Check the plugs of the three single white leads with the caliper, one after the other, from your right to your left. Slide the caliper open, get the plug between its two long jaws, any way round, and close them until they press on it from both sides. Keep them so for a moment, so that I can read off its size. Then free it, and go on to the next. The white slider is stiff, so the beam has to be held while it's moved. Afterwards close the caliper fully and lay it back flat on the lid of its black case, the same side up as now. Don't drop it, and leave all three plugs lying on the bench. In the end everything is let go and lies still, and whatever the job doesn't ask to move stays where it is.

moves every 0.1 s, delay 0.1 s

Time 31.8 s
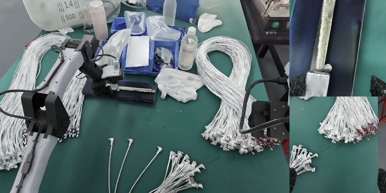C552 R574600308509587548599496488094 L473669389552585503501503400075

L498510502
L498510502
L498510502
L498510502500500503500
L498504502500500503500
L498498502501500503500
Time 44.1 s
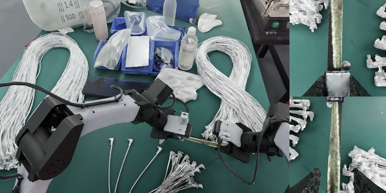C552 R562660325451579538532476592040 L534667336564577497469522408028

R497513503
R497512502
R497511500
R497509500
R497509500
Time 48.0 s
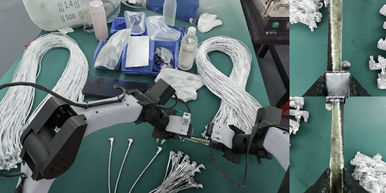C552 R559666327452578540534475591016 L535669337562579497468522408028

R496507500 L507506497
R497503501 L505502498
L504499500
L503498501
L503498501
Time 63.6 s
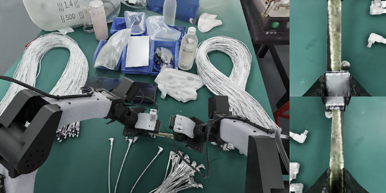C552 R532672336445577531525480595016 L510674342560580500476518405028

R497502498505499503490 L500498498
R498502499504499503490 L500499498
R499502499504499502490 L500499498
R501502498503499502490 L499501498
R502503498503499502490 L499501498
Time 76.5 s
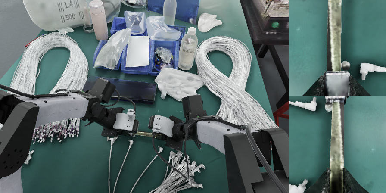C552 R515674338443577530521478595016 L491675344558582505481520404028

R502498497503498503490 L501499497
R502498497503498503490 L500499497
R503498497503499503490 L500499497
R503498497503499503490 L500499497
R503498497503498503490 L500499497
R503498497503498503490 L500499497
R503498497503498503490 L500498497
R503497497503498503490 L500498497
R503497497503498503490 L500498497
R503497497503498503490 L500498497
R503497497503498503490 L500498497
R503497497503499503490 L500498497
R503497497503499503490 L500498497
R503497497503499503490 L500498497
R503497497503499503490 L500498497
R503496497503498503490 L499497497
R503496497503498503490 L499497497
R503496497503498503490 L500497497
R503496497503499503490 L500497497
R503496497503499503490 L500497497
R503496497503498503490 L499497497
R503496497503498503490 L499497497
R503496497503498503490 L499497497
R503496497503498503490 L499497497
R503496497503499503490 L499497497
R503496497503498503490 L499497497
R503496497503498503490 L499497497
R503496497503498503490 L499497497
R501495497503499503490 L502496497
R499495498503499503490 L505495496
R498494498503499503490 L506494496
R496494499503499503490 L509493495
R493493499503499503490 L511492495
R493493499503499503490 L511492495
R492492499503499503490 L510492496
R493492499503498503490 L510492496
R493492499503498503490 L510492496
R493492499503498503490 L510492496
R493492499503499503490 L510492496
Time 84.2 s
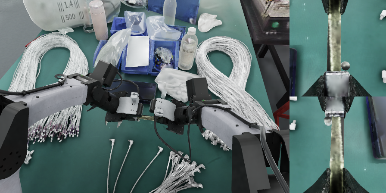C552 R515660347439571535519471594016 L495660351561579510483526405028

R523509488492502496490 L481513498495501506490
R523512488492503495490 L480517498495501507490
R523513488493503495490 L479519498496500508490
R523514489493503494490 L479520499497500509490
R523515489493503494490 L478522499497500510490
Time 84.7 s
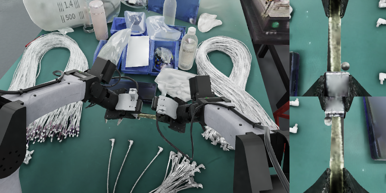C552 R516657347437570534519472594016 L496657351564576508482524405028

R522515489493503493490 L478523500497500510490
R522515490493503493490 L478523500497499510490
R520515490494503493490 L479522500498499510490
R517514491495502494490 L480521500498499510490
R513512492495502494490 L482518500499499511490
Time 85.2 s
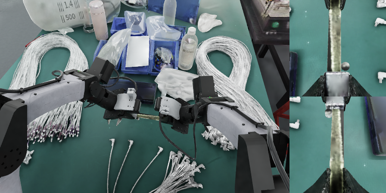C552 R519658346437571533520474594016 L495658351565575505482522404028

R509511493496502494490 L485517500500499511490
R506510495497501495490 L488514501501499510490
R505508497499501496490 L489512502502499509490
R505507499499501496490 L490511503503499509490
R504506499500501496490 L490509503503499508490
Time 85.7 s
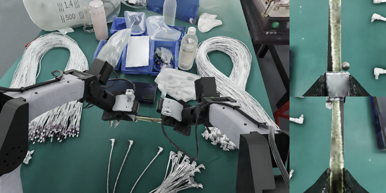C552 R520660344439573531520477595016 L493660350563578503481519404028

R503505500500501497490 L492507503503499507490
R502504500 L495505502502499505490
R501503500 L498503501
R501502500 L498502501
R501502500 L498502501
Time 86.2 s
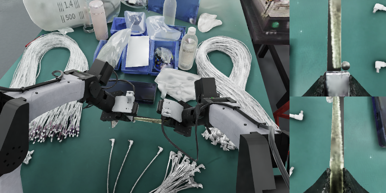C552 R521660344440574531520477595016 L491661351560580505481520404028

R501502501 L498502501
R499502501 L500502501
R497502501 L502502501
R497502501500500499514 L502501501
R497502502500500499512 L502501500
R497501502500500500527 L502501500
R490495502500501506516 L512494497499501494490
R487493503499501509509 L518491495498502491490
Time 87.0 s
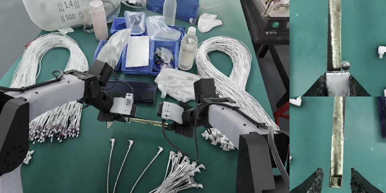C552 R524663344448579531517474595042 L486664352550586509480521404028

R485491503499501510500 L520490494497502489490
R485489504500500510500 L520490494497502489490
R486490504500500510500 L519490494497502489490
R490482502500500509500 L517490496498501490490
R495476500501500507500 L514492497498501491490
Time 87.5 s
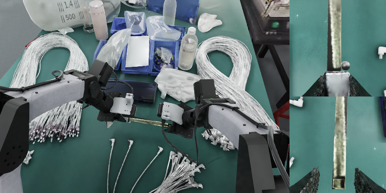C552 R522663343445578530520477595042 L488664352553585508481520404028

R502464497502499505507 L508492502498500494490
R508452494503499504507 L502493508498499496490
R509454494502499503500 L498494510
R513455491502499502506 L491493518499497499490
R514459486500497501506 L484493522498496501490
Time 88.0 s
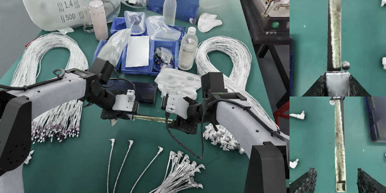C552 R525652343443575533522475594050 L491662354557582507482521404028

R514464485499497501500 L480493524498496501490
R514464486499497501500 L475495528497496502490
R512467486499496501500 L473496528496497502490
R511468485499496501500 L472497531496498502490
R507475487500496502500 L478499519497500502490
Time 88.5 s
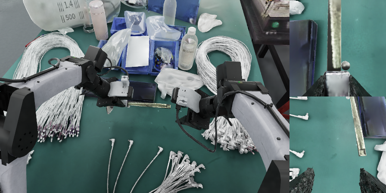C552 R531639340444576533523476594054 L484659369557582512490521403028

R505479488500496502506 L477500517497500502490
R503481490500496502506 L477501518496501502490
R504480492501497501500 L475502527496500502490
R503482494501497501500 L477502520497500502490
R501486494501497501500 L475507517496500502490
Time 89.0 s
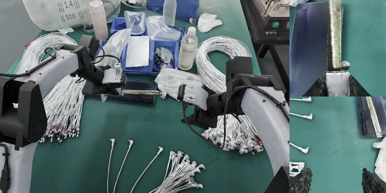C552 R534635338443576532522477595059 L478659381556582514494521402028

R500489495501497501500 L476510515495500503490
R499490496501497502500 L477511522495500502490
R499490497502497502500 L478511515495500502490
R499490497502497502500 L480513508494499502490
R499491498502498501500 L483513501493500502490
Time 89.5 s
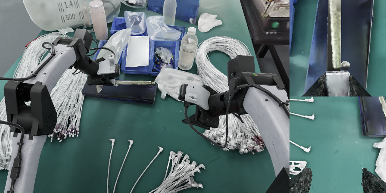C552 R534634337442576531521477595059 L470663394554582516498520402028

R499493498 L488513502495500502490
R499496498 L489512500495500502490
R500498499 L488513495494500502490
L489511496495500502490
L489511495495500502490
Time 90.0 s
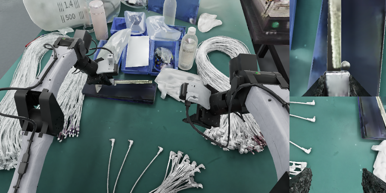C552 R534632336441575531520476595059 L469666398554583516499520402028

L490510495496500502490
L490510495496501502490
L490510496496501502490
L490509496497501502490
L491508496497501502490
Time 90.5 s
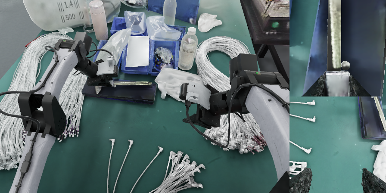C552 R534632336441575531520476595059 L468669398554583515499518402028

L491505496497501502490
L491504496497501502490
L491503496497501502490
L491503496497501502490
L491503496497501502490
L492503496497501502490
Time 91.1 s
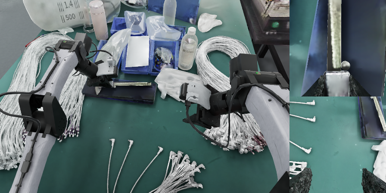C552 R534632336441575531520476595059 L468670398553583514499517402028

L494503497
L497502498
L500502499
hold
hold
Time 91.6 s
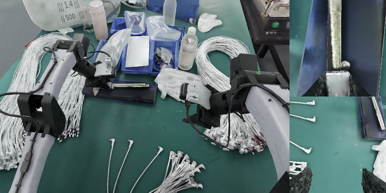C552 R534632336441575531520476595059 L466670397553584513499516401028

hold
L501503500
L501504500499500502490
L501504500
L500505500
L500505500
L500505500
L500505500
L500505500
L499505500
L499504500
L499504501
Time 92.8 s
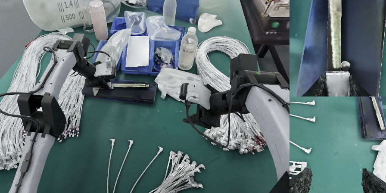C552 R534632336441575531520476595059 L466670397552584513499516401028

L499504500
L499504500
L499504500
L499504500
L499504500
L500503500
L500503500
L500503500
L499503500
L499503500
L500503500
L500503500
L500503500
L499503500499500500514
L500503499499500500507
L500503499499500500506
hold
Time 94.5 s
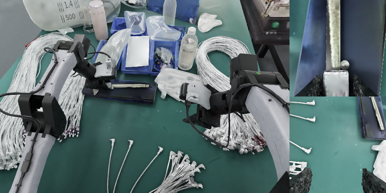C552 R534632336441575531520476595059 L466672397551585513499515401036

hold
hold
hold
L501499500500500500517
L501499500500500500517
L500499498499500500510
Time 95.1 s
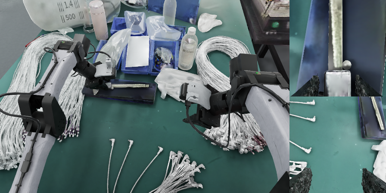C552 R534632336441575531520476595059 L466671398552584514499518402047

L499501494497500500500
L499501494497500500500
L500501494497500500500
L499495492497500500500
L498489491497500500500
L495478487497500500500
L493468483497500500500
L488453475497500500506
L483438468497500500506
L479427465499501500505
L484426479505501498500
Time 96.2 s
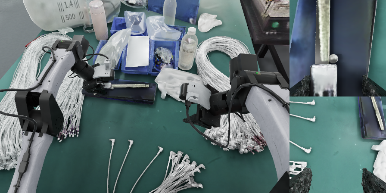C552 R534632336441575531520476595059 L463670392549587507499508400058

L485421488511501497500
L489434488509502497500
L491440484507502497500
L494445489508502497500
L497450491507502497500
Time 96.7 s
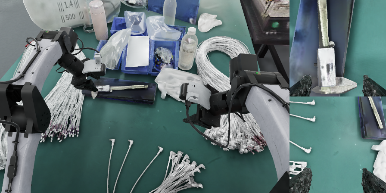C552 R534632336441575531520476595059 L457659387549587508500509400059

L500454494507502497500
L501456495508502497500
L501456497509502497500
L501457497508502497500
L501458498508502497500
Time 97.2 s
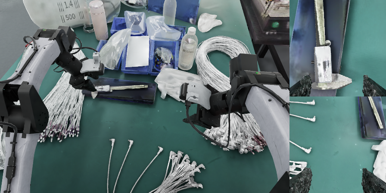C552 R534632336441575531520476595059 L457656386549587508499509400059

L501464498507501497500
L501472499506501497500
L502482500504501497500
L502496499
L502507500
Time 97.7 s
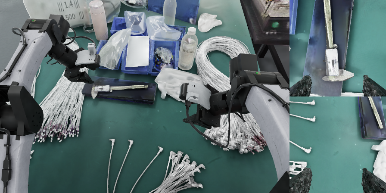C552 R534632336441575531520476595059 L456645386551585514498517402059

L501509500
L500509500
L500509500
L500509500
L500509500
L500508500
L500507501
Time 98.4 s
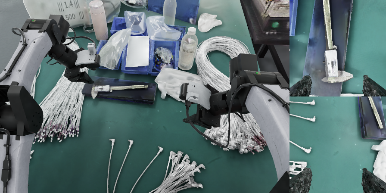C552 R534632336441575531520476595059 L457645385552585513498517401059

L500506501
L500506501
L500506501
L500505501
L500504502
L500502502
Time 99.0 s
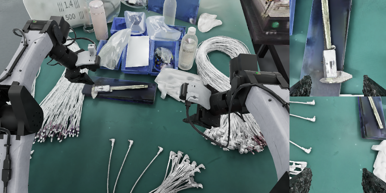C552 R534632336441575531520476595059 L457646385552585512498515401059

hold
L500497502
L500496502
L500496502
L500496502
L500496501
L500497501
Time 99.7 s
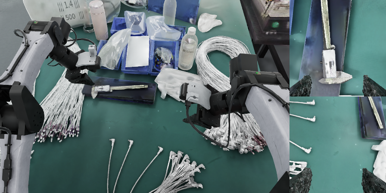C552 R534632336441575531520476595059 L457647385552585512498515401059

hold
hold
hold
hold
hold
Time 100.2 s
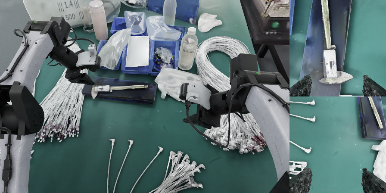C552 R534632336441575531520476595059 L457647385552585512498515401059

hold
hold
hold
hold
hold
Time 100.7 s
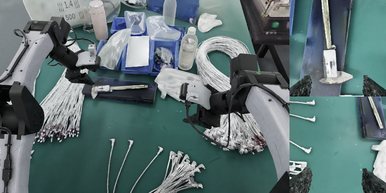C552 R534632336441575531520476595059 L457647385552585512498515401059

done
